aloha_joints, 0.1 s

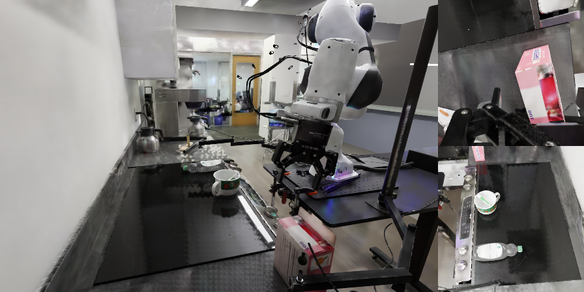R joints 15 7 29 -128 -18 143 -20, 429 391 232, 22 2 -98, -95 23 -21, 88. Camera 728 808 479, -22 -93 -29, -97 23 0
[0.269, 0.120, 0.509, -2.230, -0.320, 2.488, -0.342, 1.00]

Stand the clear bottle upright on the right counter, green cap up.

[0.159, 0.022, 0.452, -2.245, -0.093, 2.317, -0.382, 1.00]
